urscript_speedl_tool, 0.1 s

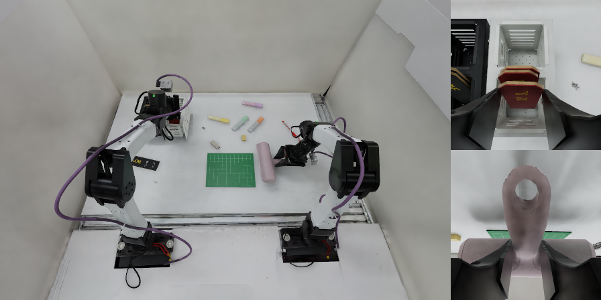R 236 798 427, -34 94 -2, 6 0 -100, 29. L -236 685 624, 2 49 87, 100 1 -2, 49. Camera 852, 0 85 52, 100 0 0

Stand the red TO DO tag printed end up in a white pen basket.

speedl(in_tool([0.000, 0.000, 0.000, 0.00, 0.00, 0.00]), a=5) # right
rq_move(255) # right
speedl(in_tool([-0.030, 0.004, 0.012, 0.00, -0.03, 0.01]), a=5) # left
rq_move(144) # left
